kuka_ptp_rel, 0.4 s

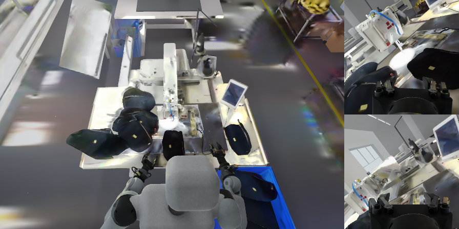R joints 76 -73 -128 126 58 -15 -11, 425 -283 215, 96 22 -16, 10 -82 -56, 77. L joints 98 -55 -20 -131 15 21 4, 374 139 145, 85 -34 -40, -51 -70 -50, 62. Camera -83 27 1441, 52 -2 -86, -2 -100 1

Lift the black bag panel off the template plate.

R: PTP_REL {A1 0.91, A2 -3.74, A3 -3.06, A4 2.39, A5 9.19, A6 -1.19, A7 5.17}
R: GRIP(69.8)
L: PTP_REL {A1 -5.24, A2 5.95, A3 8.74, A4 -1.47, A5 11.60, A6 5.41, A7 4.68}
L: GRIP(47.9)
